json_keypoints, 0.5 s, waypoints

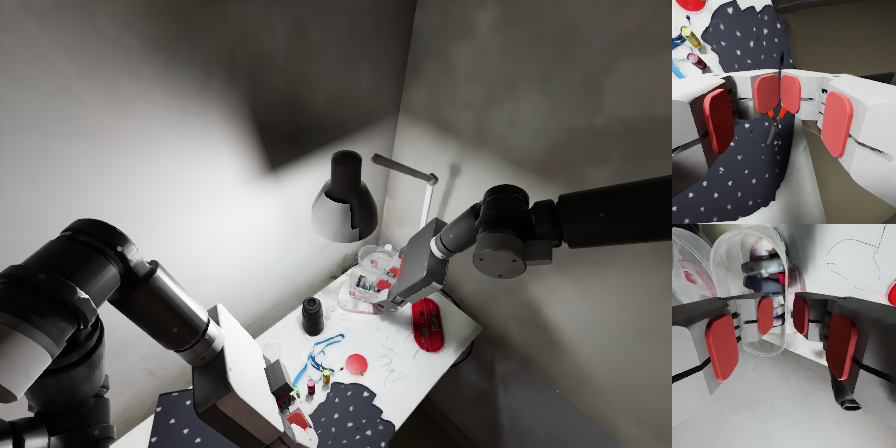R 504 -119 69, 22 32 -92, -93 37 -9, 26. L 183 36 165, -17 -38 -91, -88 -36 31, 7. Base. Camera 77 -1 757, 69 -2 -72, -1 -100 1
{"right": {"points": [477.8, -156.6, 179.6, 525.1, -127.1, 70.8, 482.3, -110.1, 66.7]}, "left": {"points": [202.7, 82.2, 274.3, 171.2, 31.6, 169.3, 194.6, 41.2, 161.0]}, "base": [0.0, 0.0, 0.000]}

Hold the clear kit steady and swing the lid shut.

{"right": {"points": [478.4, -156.3, 161.5, 525.2, -126.8, 52.6, 482.9, -109.9, 48.6]}, "left": {"points": [202.7, 82.2, 274.3, 171.5, 31.7, 169.2, 194.3, 41.1, 161.1]}, "base": [-0.1, 0.1, 0.000]}
